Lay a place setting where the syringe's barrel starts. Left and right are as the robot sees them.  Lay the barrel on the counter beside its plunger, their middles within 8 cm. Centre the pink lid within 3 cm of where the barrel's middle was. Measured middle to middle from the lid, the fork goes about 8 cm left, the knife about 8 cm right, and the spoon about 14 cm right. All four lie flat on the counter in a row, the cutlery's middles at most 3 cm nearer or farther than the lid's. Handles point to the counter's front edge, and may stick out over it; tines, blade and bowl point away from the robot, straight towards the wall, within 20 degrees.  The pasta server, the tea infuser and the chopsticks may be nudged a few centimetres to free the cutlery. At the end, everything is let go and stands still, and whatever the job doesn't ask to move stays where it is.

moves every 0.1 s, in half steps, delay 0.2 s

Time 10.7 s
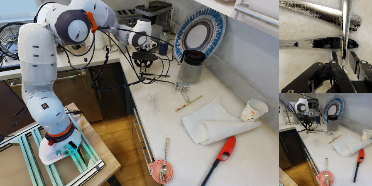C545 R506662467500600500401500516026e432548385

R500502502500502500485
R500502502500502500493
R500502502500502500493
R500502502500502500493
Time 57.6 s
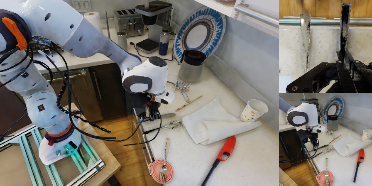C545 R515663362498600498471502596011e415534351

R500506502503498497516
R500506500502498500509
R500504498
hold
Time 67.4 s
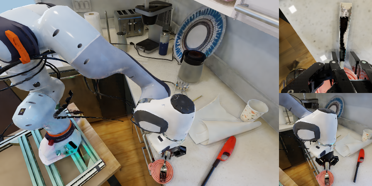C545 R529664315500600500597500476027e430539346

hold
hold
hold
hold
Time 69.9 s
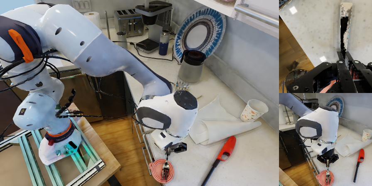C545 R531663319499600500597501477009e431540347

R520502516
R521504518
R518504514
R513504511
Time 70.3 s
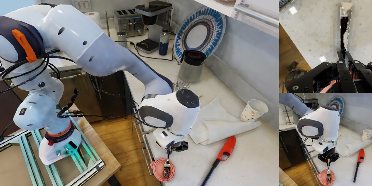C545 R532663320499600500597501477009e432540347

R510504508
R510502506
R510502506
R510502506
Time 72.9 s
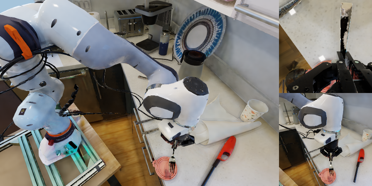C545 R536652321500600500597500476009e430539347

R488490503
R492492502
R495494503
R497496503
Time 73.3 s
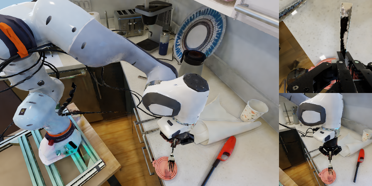C545 R535650321499600500597501475009e428538347

hold
hold
R498502500
R498504500
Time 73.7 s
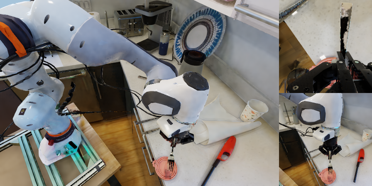C545 R535649321499600500597501475009e427538347

hold
hold
hold
hold
hold
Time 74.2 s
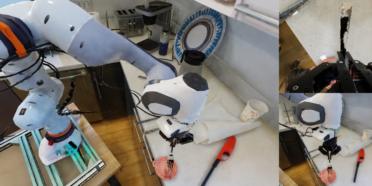C545 R534650321499600500597501475009e427538347

R493500529500496498491
R483500558500492498491
R484500560500492498491
R482498568500478498491
R480498571501464496491
R482498568501452496491
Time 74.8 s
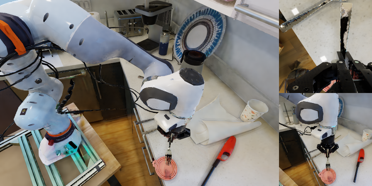C545 R532650328498600500598502479009e425537348

R481500564501444496491
R482500560501442498491
R483500558501440498491
R483500558501440498491
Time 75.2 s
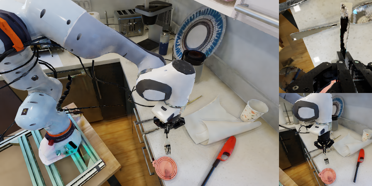C545 R529650339498600500600502503009e420536350

R486500559499438496491
R486500559499438496491
R486500559501438496491
R486498559501438498491
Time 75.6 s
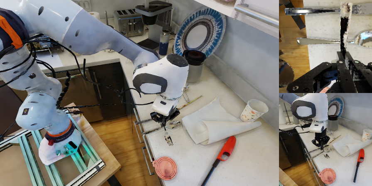C545 R526650347498600500596502527009e418535351

R485498557501438498491
R488498559501438498491
R486500559501438498491
R486500559501438498491
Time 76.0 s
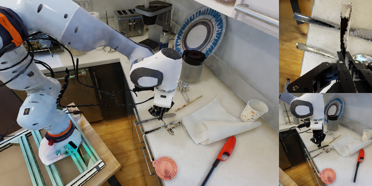C545 R523650356498600500584502554009e415534352

R488500559501440496491
R488500559501440496491
R488498559501440496491
R488498559501438498491
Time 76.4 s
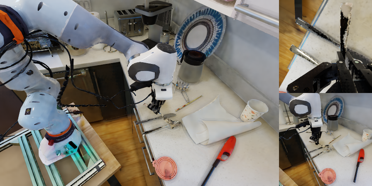C545 R520650365498600500566502575009e413534353

R488498561501438498491
R490498560501438498491
R488500561501438498491
R488500561501438498491
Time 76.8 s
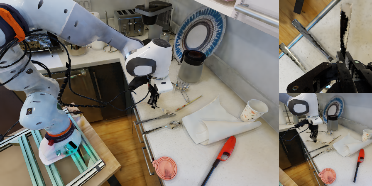C545 R518650374498600499541501591009e411534354

R488500561501440498491
R488498561501440498491
R491498562503440497491
R490498566503438497491
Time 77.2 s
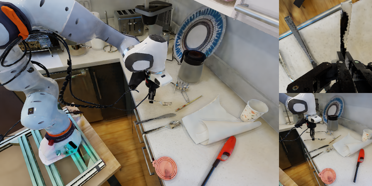C545 R515650383498600499514501599009e411534355

R487500571503438497491
R485512580503450497491
R482526587503462497491
R489528571504474499491
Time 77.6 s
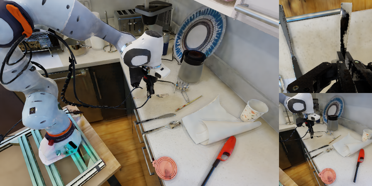C545 R512650392499600498485501599009e410534356

R497546548502482500491
R507560529504490499491
R514562515504492499491
R515556511502494500491
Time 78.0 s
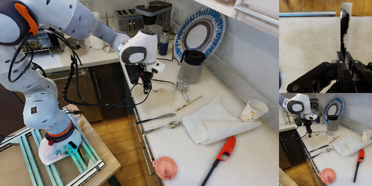C545 R508653401500600498474501597009e411534358

R515542511
R515530511
R515522511
R515518509
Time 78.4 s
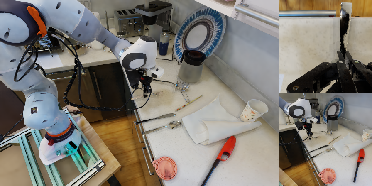C545 R508660402499600499473501596009e414535359

R513516509
R513514509
R513512509
R513512509
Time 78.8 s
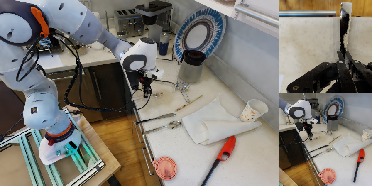C545 R508662402499600499473501596009e415535360

R513510509502496500519
R512510507502496500519
R511506503502496500518
R511502501502498500510
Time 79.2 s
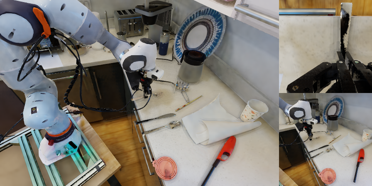C545 R508663403500600499472501596013e416535360

R508500500
R504498501
R502498501
hold
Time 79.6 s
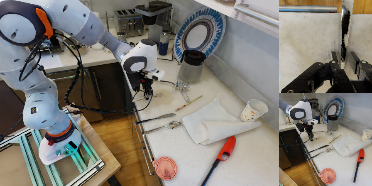C545 R510663403500600499471501596028e417535360

hold
R497500503
R497500503
hold
R498488500
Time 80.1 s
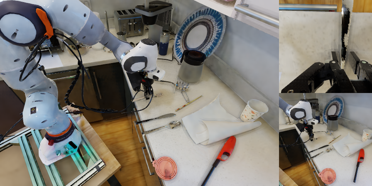C545 R510663403500600500471500596028e417536360

R498478499
R498456499
R495436497
R493420496
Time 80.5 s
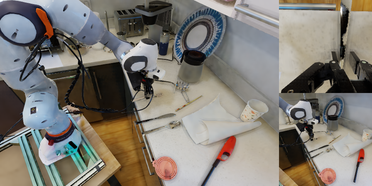C545 R511662404501600500471500596028e417535360

R490412494
R488432493
R485456491
R485478491
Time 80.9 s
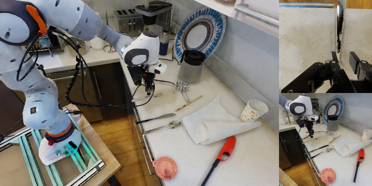C545 R512653404501600500471500596028e414535359

R487492491
R487496491
R488496493
R490496492
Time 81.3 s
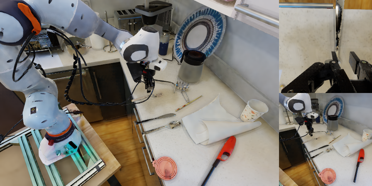C545 R511650404501600500471500596028e411534358

R492494494
R495494495
R495496497
R495500497
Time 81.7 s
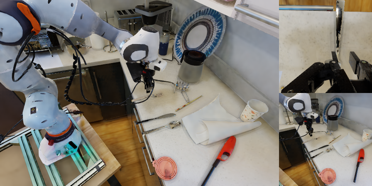C545 R510650404500600500471500596028e411534358

R497502497
R498504499
hold
hold
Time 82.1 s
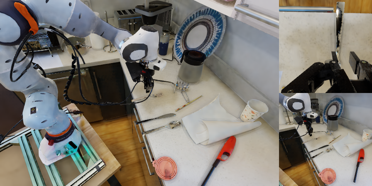C545 R510649403500600500471500596028e410534358

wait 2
R504500501
R504500501
hold
R512500489500502500500e506500500
R532498455500508500500e512502497
R562496400500516500500e523504492
R590494338500524500500e534504487
R608494278500532500500e547508480
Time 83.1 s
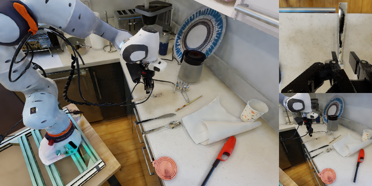C545 R511649400500600500473500596028e410534357

R608496230498538500500e557510473
R579502301499528502500e551510483
R564504282497530505500e556512478
R545504264497532505500e556514470
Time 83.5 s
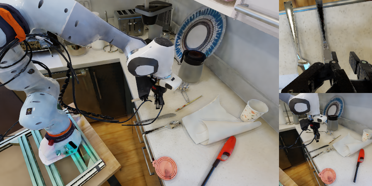C545 R523647367501600501489499599028e413534353

R526500222497536505500e555514457
R515502284498528507500e545512466
R495502289500526506500e542514461
R485502314500524506500e537514458
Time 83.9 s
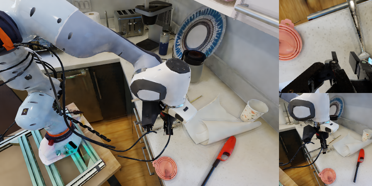C545 R528647330502600500507500600028e417535349

R479502332501522506500e533514457
R482504370501518506500e528512464
R495506429501510506500e525510475
R507506480501504506500
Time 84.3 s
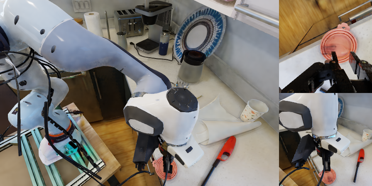C545 R524646299502600499520501598028e420536344

R516506506501500506500
R515504513
R512504507
R509504502
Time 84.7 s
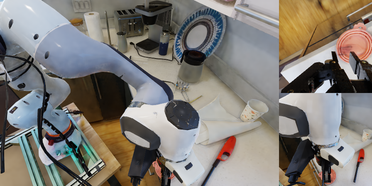C545 R523647293502600499523500597028e421536342

R508504498
R507504496
R505504497
hold
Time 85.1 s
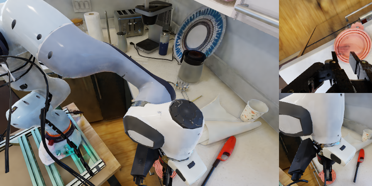C545 R524647294500600500522500598028e422537341

hold
R496498499
R496496499
R496496499
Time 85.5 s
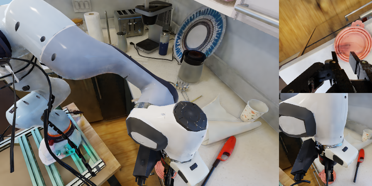C545 R525648293499600500523500597028e424537340

R496496501
R496496501
R496496501
R496496501
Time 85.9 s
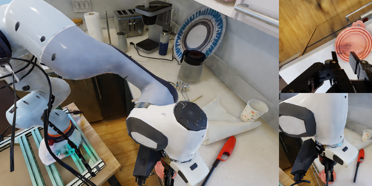C545 R525647293499600500523500597028e424537340

R496514501
R496534499
R496552499
R498564499
R503558495
R505556495
R507550494
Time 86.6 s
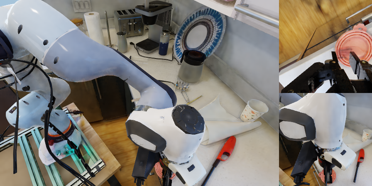C545 R523652294498600500523500597028e424538340

R507540494
R507538496
R505534497
R505532497
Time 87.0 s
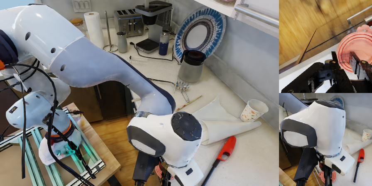C545 R523657293498600500523500597028e427539339

R505534497
R505534497
R505536497
R505530497
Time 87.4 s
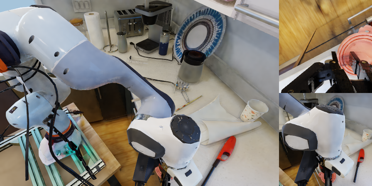C545 R523660293498600500523500597028e428539338

R505524497
R505518497
R505516497
R503514497
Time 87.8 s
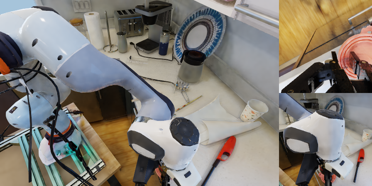C545 R524662293498600500523500597028e429540338

R501510498
R500506500
hold
hold
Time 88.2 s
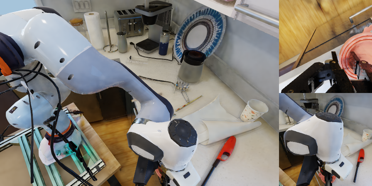C545 R524664293499600500523500597028e430540337

hold
hold
R500498500500500500472
R500498500500500500472
R500498500500500500475
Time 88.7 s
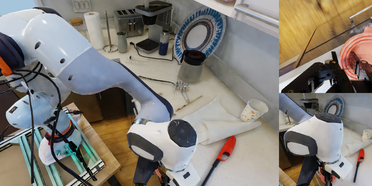C545 R524664293499600500523500597026e430540337

R497498497500500500484
R498498499500500500489
R498498499502500500490
R498498499502500500490
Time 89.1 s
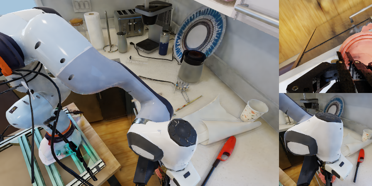C545 R524664293500600500523501597010e430540337

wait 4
R498488500
R499476502
R499454504
R500434508
R500418508
R502410508
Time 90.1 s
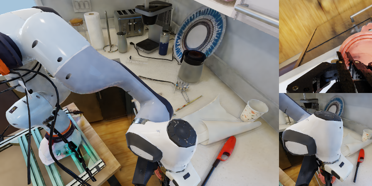C545 R524662292500600499523501597010e428540338

R502434508
R504458507
R503482505
R503496505
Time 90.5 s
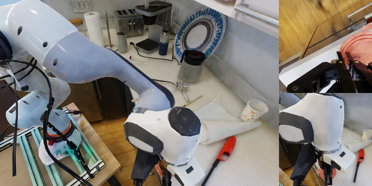C545 R524650292501600499523501597010e424538340

R505498505
R505498505
R507498502
R507498502
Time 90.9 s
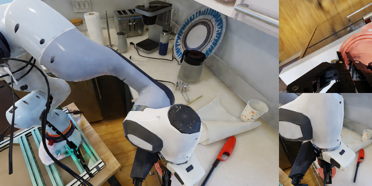C545 R523650293500600499523500597010e423537341

R506500500
R506504500
R504504501
R502504501
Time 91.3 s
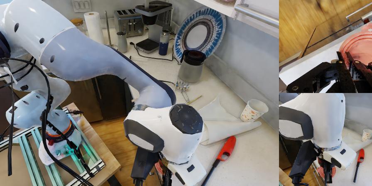C545 R524649293500600500523500597010e423537340

hold
hold
hold
hold
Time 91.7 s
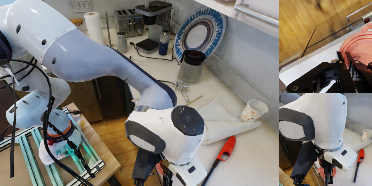C545 R524650293500600501523500597010e424538340

hold
R496498532
R492498560
R490498560
R481498575498508500490
R473496583498514500490
R469496592498518500490
